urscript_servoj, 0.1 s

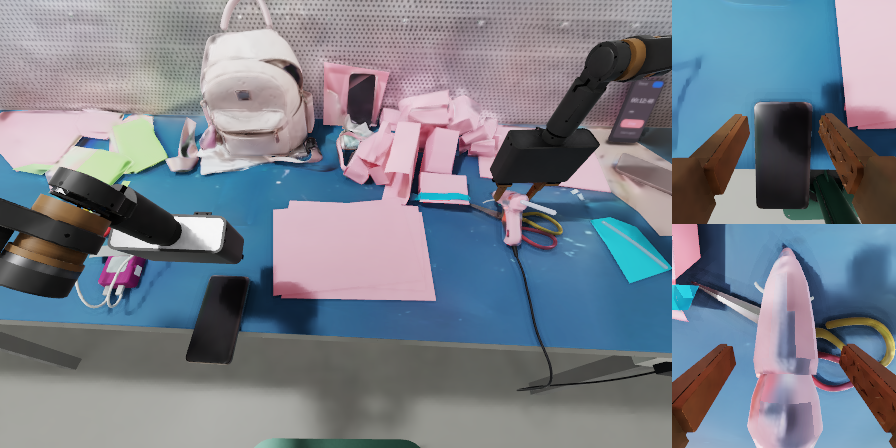R joints 31 74 116 50 -36 55 8, 665 -362 75, 0 -1 -100, 3 -100 1, 58. L joints -66 80 50 -128 -84 40 -107, 496 213 114, 30 0 -95, -3 -100 -1, 39. Base. Head 0 57. Camera 237 1 587, 57 1 -82, 1 -100 0
servoj([0.5350, 1.2861, 2.0255, 0.8655, -0.6213, 0.9538, 0.1419]) # right
rq_move(50) # right
servoj([-1.1487, 1.3904, 0.8715, -2.2399, -1.4676, 0.6971, -1.8703]) # left
rq_move(115) # left
set_base([0.000, 0.000, 0.0000])
set_head([0.0003, 0.9993])

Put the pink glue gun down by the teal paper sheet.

servoj([0.5241, 1.2868, 2.0238, 0.8646, -0.6213, 0.9419, 0.1419]) # right
rq_move(49) # right
rq_move(113) # left
set_base([0.000, 0.000, 0.0001])
